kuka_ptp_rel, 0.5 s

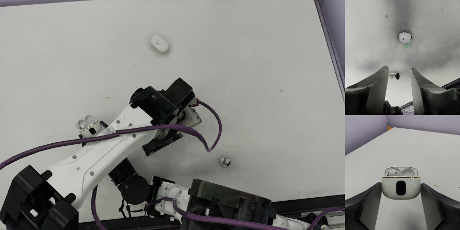R joints 68 133 63 80 37 -1, 301 167 115, 85 50 15, 52 -85 -9, 54. L joints -47 124 99 -67 -2 19, 269 43 59, 1 4 -100, -92 -40 -3, 31. Camera 135 -11 771, 27 -3 -96, -11 -99 0

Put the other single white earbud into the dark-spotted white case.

R: PTP_REL {A1 -0.96, A2 0.24, A3 -1.11, A4 0.31, A5 -2.73, A6 0.98}
R: GRIP(12.4)
L: PTP_REL {A1 -0.06, A2 -0.17, A3 -3.51, A4 2.02, A5 -0.16, A6 0.34}
L: GRIP(31.5)
